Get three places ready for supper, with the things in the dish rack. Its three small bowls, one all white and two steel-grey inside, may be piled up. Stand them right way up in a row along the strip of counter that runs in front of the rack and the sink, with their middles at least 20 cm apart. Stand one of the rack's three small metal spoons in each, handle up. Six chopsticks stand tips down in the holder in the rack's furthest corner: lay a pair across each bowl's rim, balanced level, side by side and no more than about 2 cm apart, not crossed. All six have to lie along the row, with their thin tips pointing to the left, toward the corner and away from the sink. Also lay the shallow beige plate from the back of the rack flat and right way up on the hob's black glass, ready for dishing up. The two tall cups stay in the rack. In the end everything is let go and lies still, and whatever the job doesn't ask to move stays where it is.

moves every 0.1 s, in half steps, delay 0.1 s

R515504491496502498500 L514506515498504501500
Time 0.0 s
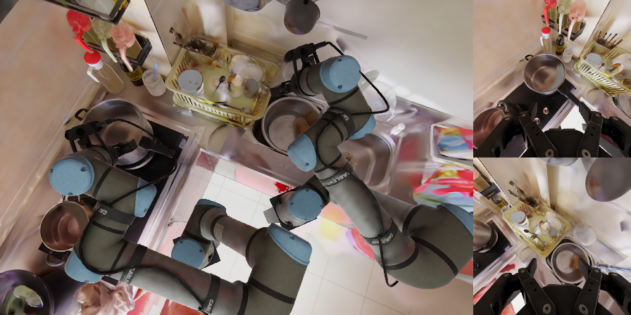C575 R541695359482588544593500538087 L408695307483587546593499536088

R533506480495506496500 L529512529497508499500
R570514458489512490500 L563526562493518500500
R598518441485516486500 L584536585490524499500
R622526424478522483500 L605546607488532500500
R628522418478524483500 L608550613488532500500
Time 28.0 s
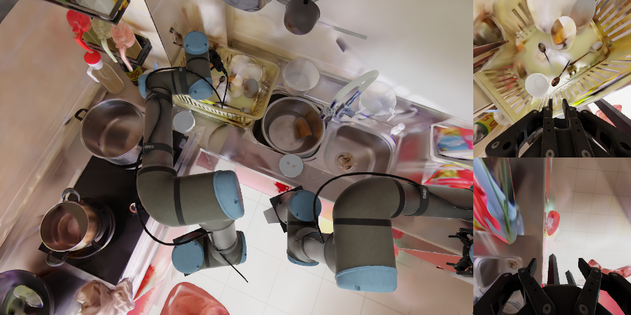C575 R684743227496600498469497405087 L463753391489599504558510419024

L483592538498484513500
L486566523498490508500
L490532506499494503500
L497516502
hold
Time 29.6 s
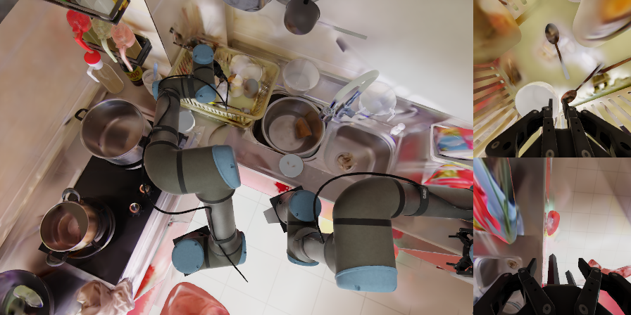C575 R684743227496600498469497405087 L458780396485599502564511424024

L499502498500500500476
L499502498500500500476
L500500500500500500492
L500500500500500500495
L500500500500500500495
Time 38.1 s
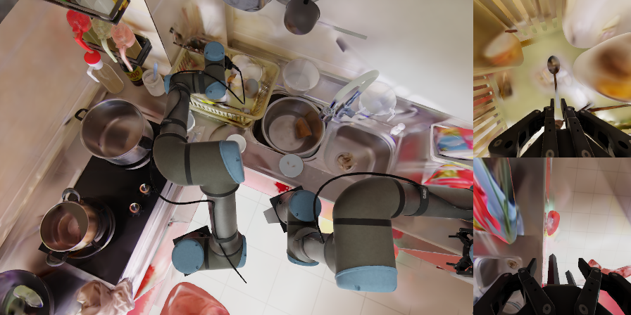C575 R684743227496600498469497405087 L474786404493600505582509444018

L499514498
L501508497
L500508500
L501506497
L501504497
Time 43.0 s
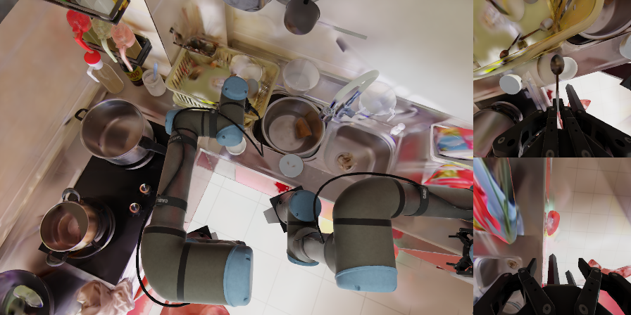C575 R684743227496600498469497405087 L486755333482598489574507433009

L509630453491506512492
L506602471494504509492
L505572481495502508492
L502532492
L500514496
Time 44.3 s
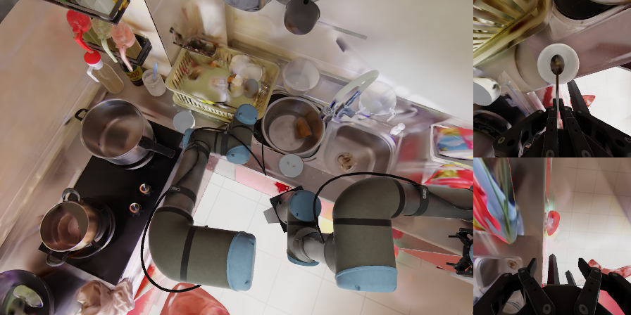C575 R684743227496600498469497405087 L488779326475596485571508430009

L500524500
L502520499
L502512499
L502506499
L500502500498500501514
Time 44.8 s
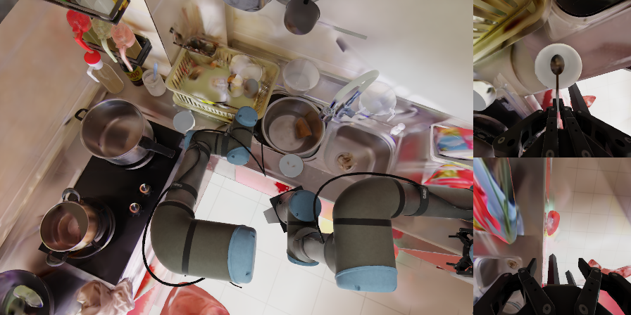C575 R684743227496600498469497405087 L488782326475596485571508430009

L500502500498500501511
L500502500498500501511
hold
hold
hold
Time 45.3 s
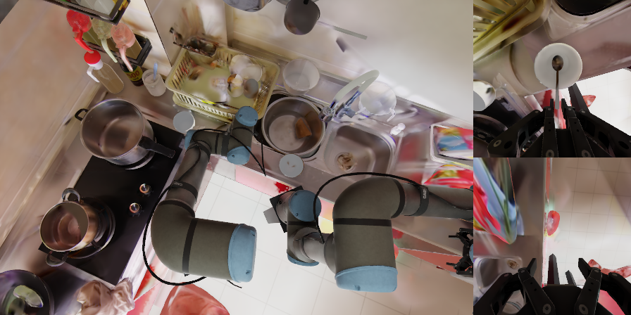C575 R684743227496600498469497405087 L488783326474595485571508430019

hold
L503482501
L504464502
L510432513499504498500
L513416522499508498500
L526398550496522493500
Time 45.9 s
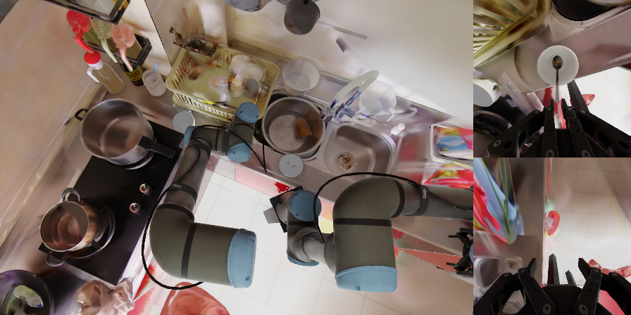C575 R684743227496600498469497405087 L489773328474595484570507429019

L532392572494534490500
L538394598492546486500
L538402606491550485500
L537426623490558483500
L536444633490564480500
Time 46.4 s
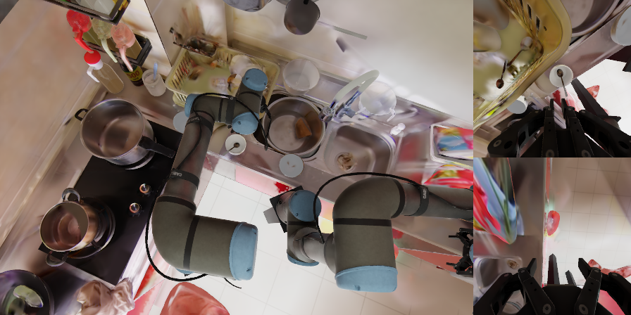C575 R684743227496600498469497405087 L498749349479597487541496409019

L528488635491568477500
L523518631493568476500
L512568612494568478500
L508594598497570479500
L501620567496566481500
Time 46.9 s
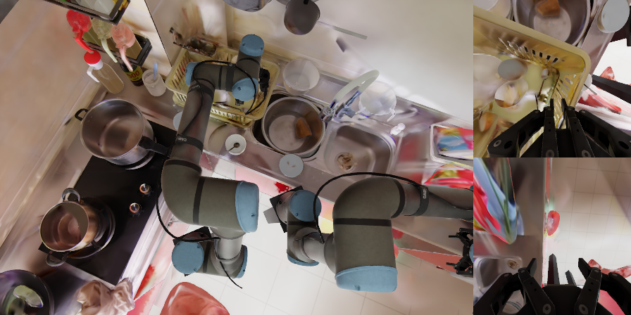C575 R684743227496600498469497405087 L502756377490599490486489402019

L498624548497560483500
L496600524498542489500
L496570512500528493500
L498532504501510497500
L498514501
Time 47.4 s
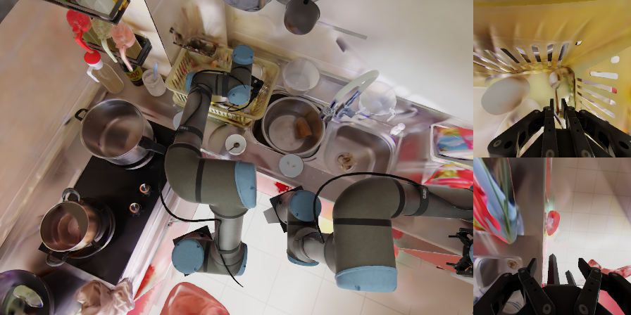C575 R684743227496600498469497405087 L502776384495600491455490411019

hold
hold
hold
L499518498
L498534497
L497544495
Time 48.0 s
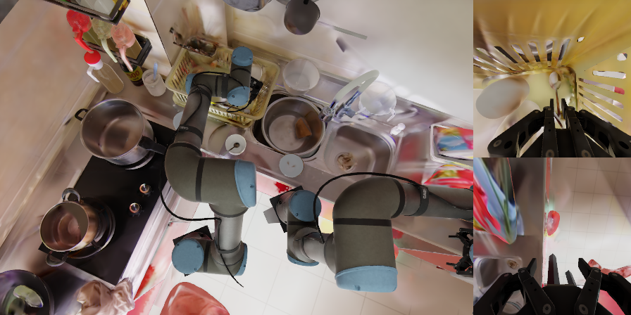C575 R684743227496600498469497405087 L502779384496600491456490411019

L497542495498500501500
L497536495
L498532497
L499520498
L500514500
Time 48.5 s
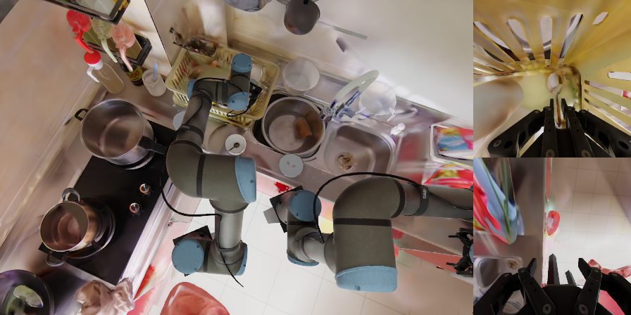C575 R684743227496600498469497405087 L501786383495599491456489411019

L499508498
L499508498
L499504498
L499504498
L499504498
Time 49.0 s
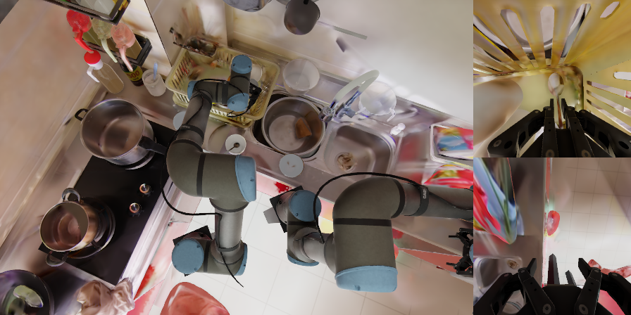C575 R684743227496600498469497405087 L501787383495599491456490411019

L499504498
L499504498
L499504498
L499504498
L499504498
L499504498
L499504498
L498504497
L498504497
L499504498
L498504497
L498504497
L498504497
L500504496
L498504497498500501480
L498504497498500501480
L498504497498500501481
L499500498500500500494
L500500500500500500494
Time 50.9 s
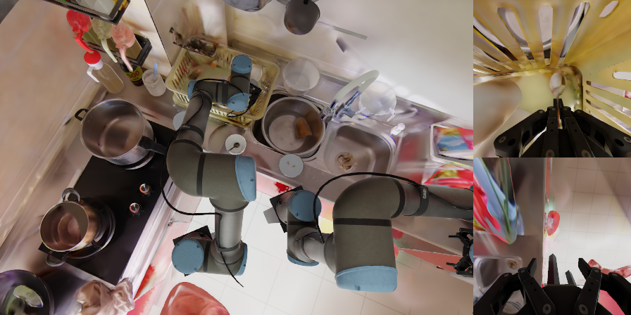C575 R684743227496600498469497405087 L501787383495599490456489411006

L500500500500500500494
L499500498
L500500500
hold
hold
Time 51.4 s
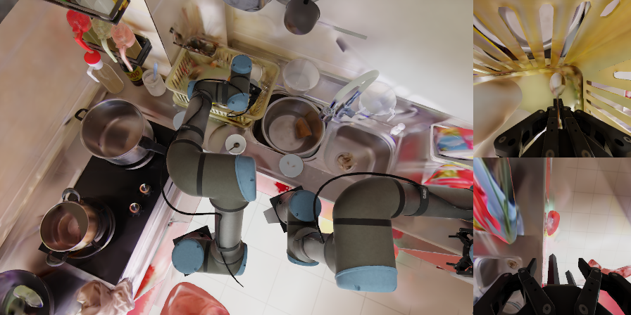C575 R684743227496600498469497405087 L501787383495599491456489411006

L501482502
L502462503
L504434507
L505420509
L511406496504500495494
L516400481506500491494
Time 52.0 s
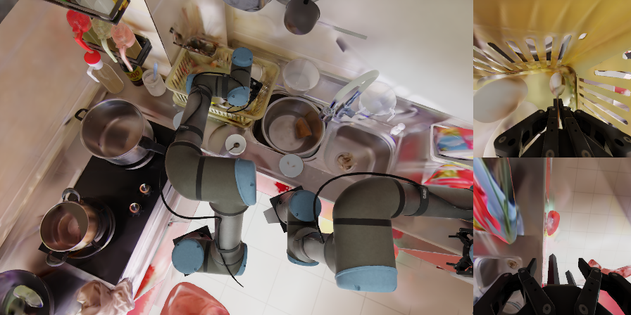C575 R684743227496600498469497405087 L502776384495599490456489411006

L529388455509496488494
L537382438509490488494
L553390417506478491494
L560404406502470496494
L570438392496454505494
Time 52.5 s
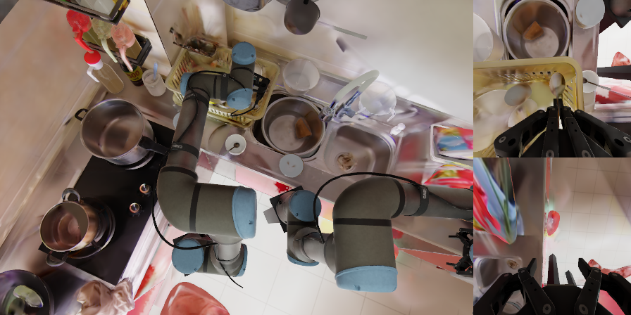C575 R684743227496600498469497405087 L511750369504600496466497406006

L574460383492444510494
L578494378487432517494
L578510378484430519494
L579534382483430522494
L580542384483432522494
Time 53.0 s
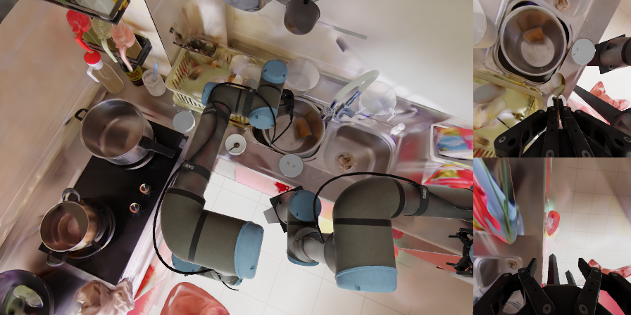C575 R684743227496600498469497405087 L529748342496599485517486402006

L579558391486438523494
L577568395487442522494
L575580403491450520494
L572586407493454519494
L569592416495462519494
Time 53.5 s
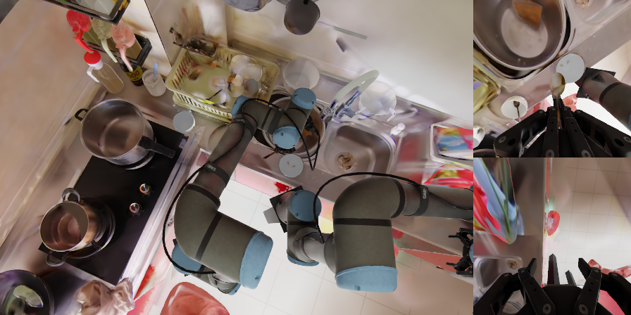C575 R684743227496600498469497405087 L546764318489596473560484422006

L564594424495466519494
L547574446497476514494
L534552463498484508494
L516522483500494504494
L506510491
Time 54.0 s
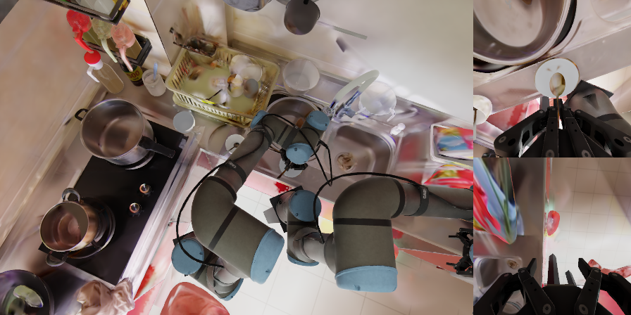C575 R684743227496600498469497405087 L557779306485594468574490434006

hold
hold
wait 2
L502510503496500505494
L506518506489500509494
L507526508488500512494
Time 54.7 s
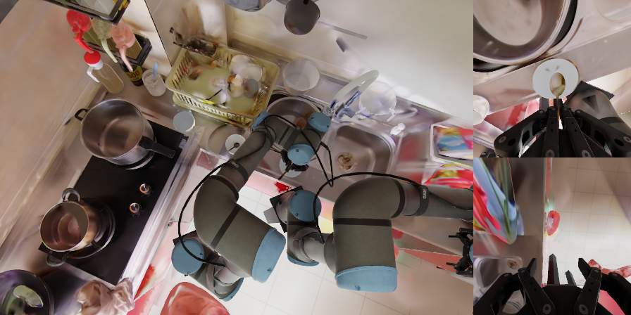C575 R684743227496600498469497405087 L557781307482592466575490434006

L506528506489500509494
L501526502496500505494
L501522502
L500512500
L501506502
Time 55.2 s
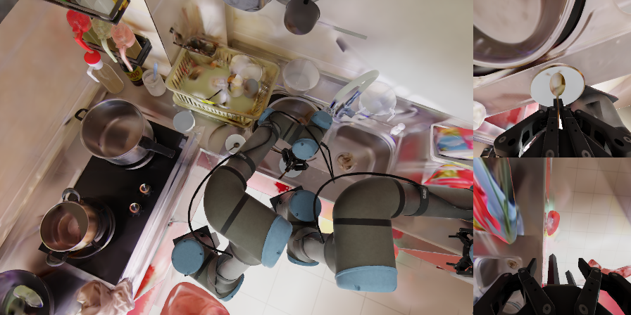C575 R684743227496600498469497405087 L557786307479590462575490435006

L499502498498500501514
L500500500498500501514
L500500500500500500514
L500500500500500500505
hold
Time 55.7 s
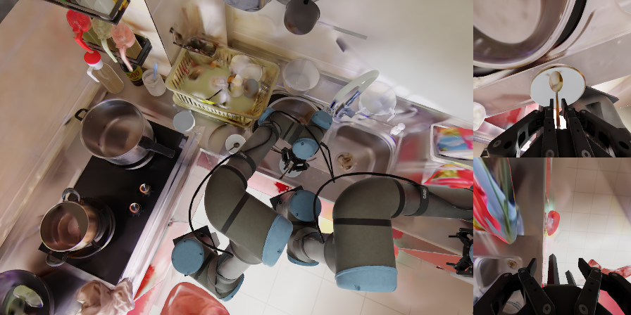C575 R684743227496600498469497405087 L557786307478590462575490435020

hold
hold
hold
L502480503
L504460507
L495436519502500499500
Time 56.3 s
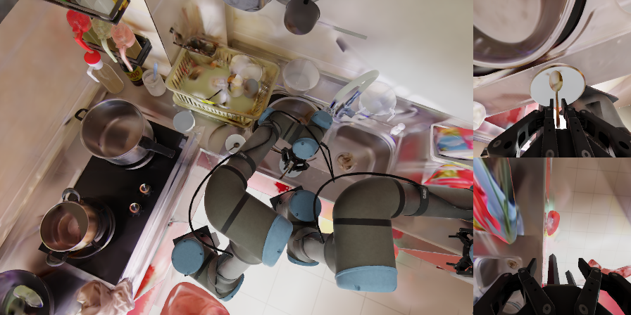C575 R684743227496600498469497405087 L558783308478590461575490435020

L487426529503500498500
L460414557509502495500
L441410576511504491500
L421408597514504489500
L418410601514504489500
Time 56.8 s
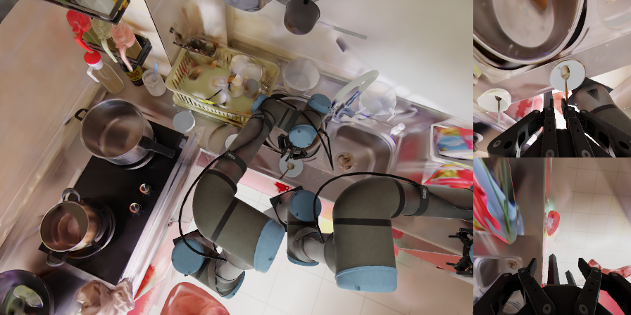C575 R684743227496600498469497405087 L548765321482593468573491433020

L414418608513506490500
L410426610513506490500
L407442617512506493500
L406452622512506493500
L404478628510506494500
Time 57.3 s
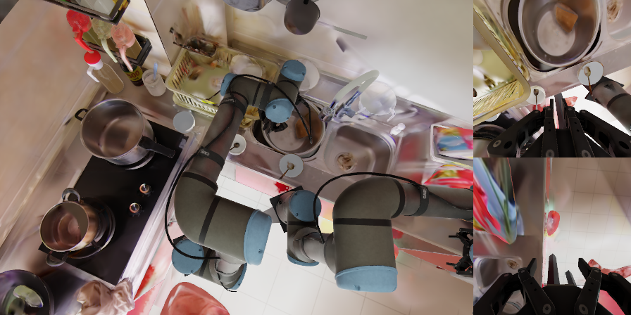C575 R684743227496600498469497405087 L528749347487597478570493429020

L403498629510506494500
L401524623510506494500
L401538618513506494500
L398556613513506494500
L398564610515506493500
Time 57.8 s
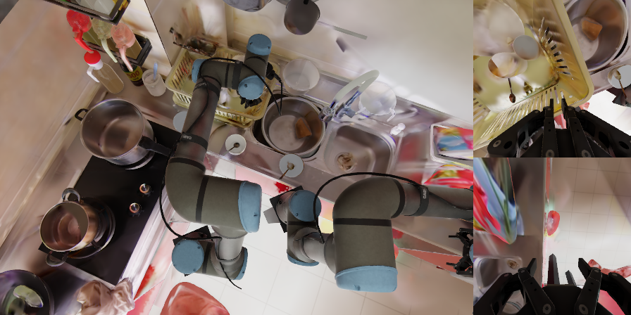C575 R684743227496600498469497405087 L505753375491599488566497425020

L399576603515506493500
L402582597515504493500
L407586589513504494500
L411584582513504494500
L434566561511504496500
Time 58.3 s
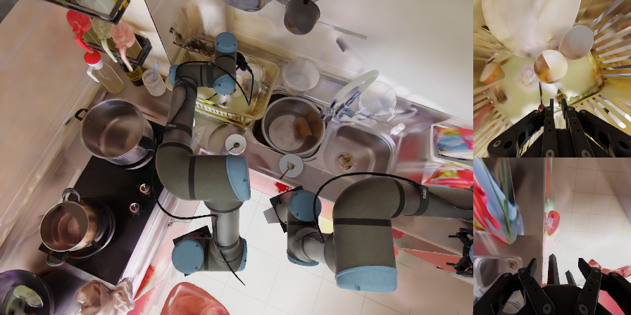C575 R684743227496600498469497405087 L483771398496600500563503422020

L455546541507502496500
L480524517
L490512506
hold
hold
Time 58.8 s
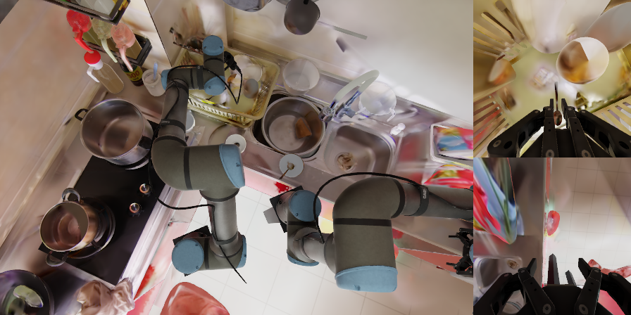C575 R684743227496600498469497405087 L477776403498600503562504422020

hold
L503518501500498500500
L504534502500496500500
L504544502
L504544502500496500500
L501538502
L501532502
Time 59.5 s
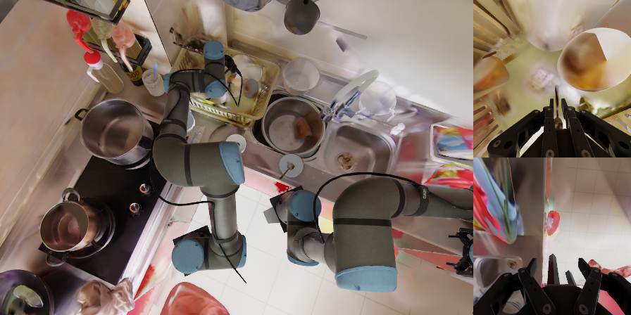C575 R684743227496600498469497405087 L478785403498600503565504424020

L500520500
L500514500
L500508500
L500508500
L500504500
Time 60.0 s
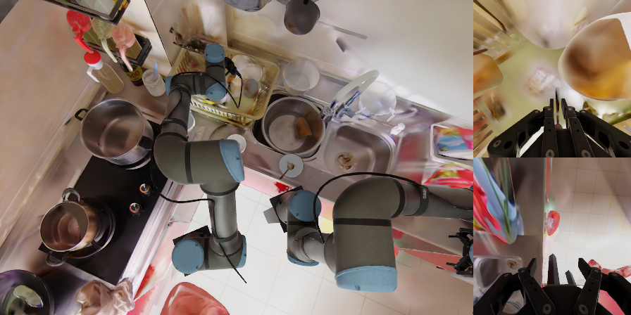C575 R684743227496600498469497405087 L478788404498600503565504424020

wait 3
L501504497
L501504497
L502504499
L502504499
L501504497498500501480
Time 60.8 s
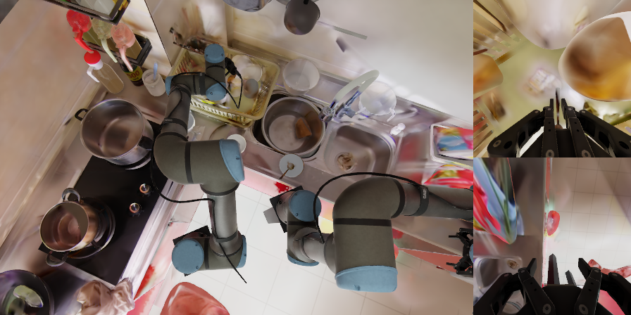C575 R684743227496600498469497405087 L477788404498600504565504424020

L501504497498500501480
L501504497498500501481
L501500497500500500492
L500500500500500500492
L502500499500500500492
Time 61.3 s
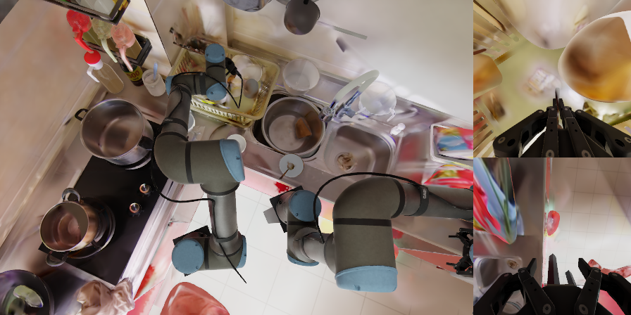C575 R684743227496600498469497405087 L478788404497600504565505424008

hold
hold
hold
L502482499
L501464497
L505428492501512497492
